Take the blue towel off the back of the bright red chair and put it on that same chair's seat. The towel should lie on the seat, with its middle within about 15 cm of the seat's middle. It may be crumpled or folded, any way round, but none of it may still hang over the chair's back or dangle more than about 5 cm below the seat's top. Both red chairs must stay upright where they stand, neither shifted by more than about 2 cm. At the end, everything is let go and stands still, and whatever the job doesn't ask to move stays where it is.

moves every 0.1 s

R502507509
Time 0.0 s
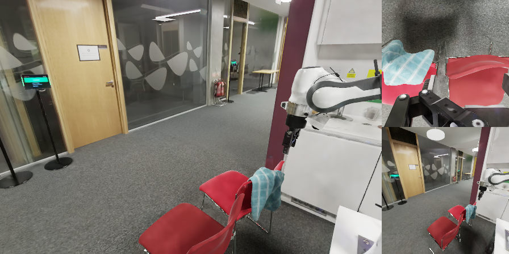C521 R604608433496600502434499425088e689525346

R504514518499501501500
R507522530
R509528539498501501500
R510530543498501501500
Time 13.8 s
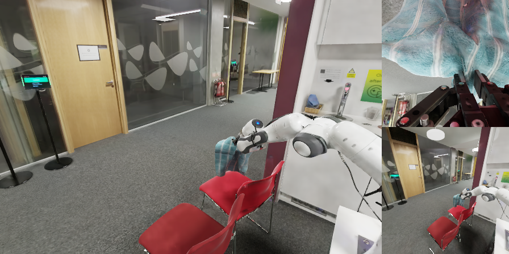C521 R582668571485572568403502476017e627587427

R498543519508504504490
R499535517508503503490
R499538515508503503490
R499540514507503503490
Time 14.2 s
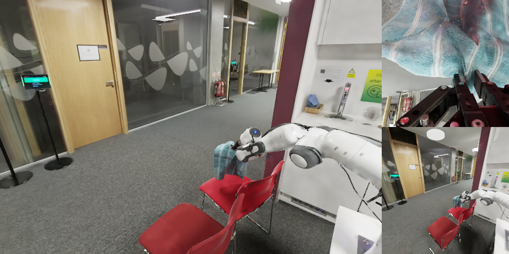C521 R581678573486570570402502478017e626598429

R499534512507503503490
R499537506504502503490
R500540499502502503490
R502530499501501503490
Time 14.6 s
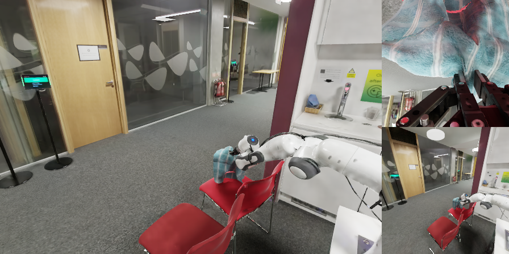C521 R580691572487569571402502480017e626610429

R504529494498501502490
R505529489496501501490
R506532483493502501490
R506537477490502501490
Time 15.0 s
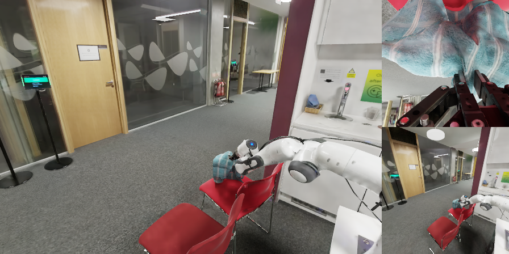C521 R579698569487571569402503479017e626613428

R507539473489502500490
R508540471488502500490
R508538472488502499490
R509535474488501499490
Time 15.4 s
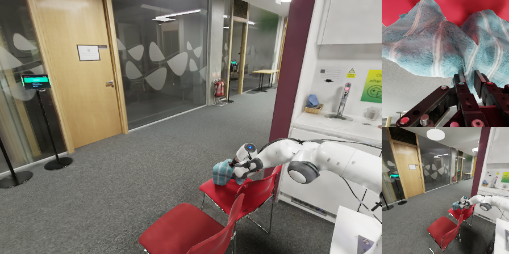C521 R578710560489579560402501481017e625614427

R509531478488501498490
R509529481488501498490
R509528483488500498490
R508528485488500499490
